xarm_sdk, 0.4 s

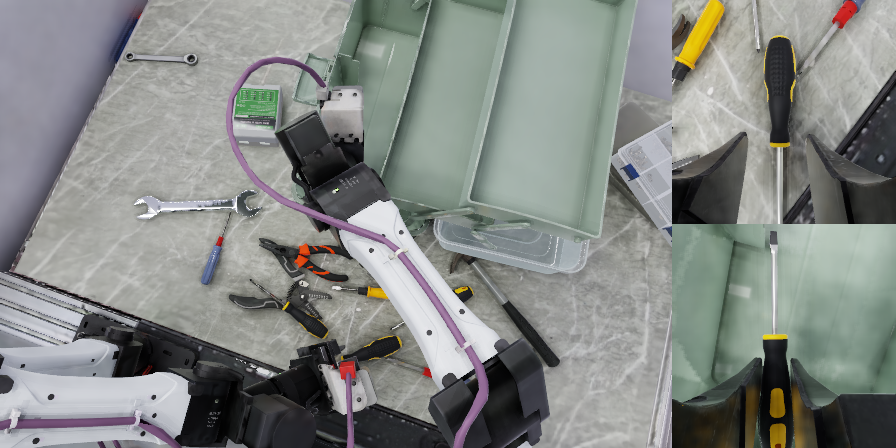R 388 73 84, 61 8 -79, 28 -95 12, 21. L 101 -27 64, 52 -65 -55, -78 -62 -1, 44. Camera 160 16 763, 20 6 -98, 33 -95 1
right.set_servo_cartesian([387.8, 73.3, 84.2, 171.4, -37.3, 21.8])
right.set_gripper_position(198)
left.set_servo_cartesian([101.2, -26.7, 63.6, -179.3, -56.6, -52.3])
left.set_gripper_position(419)

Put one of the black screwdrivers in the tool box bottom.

right.set_servo_cartesian([409.6, 71.5, 54.5, 172.2, -43.6, 18.6])
right.set_gripper_position(0)
left.set_servo_cartesian([101.2, -26.7, 63.6, -179.2, -56.5, -52.4])
left.set_gripper_position(421)
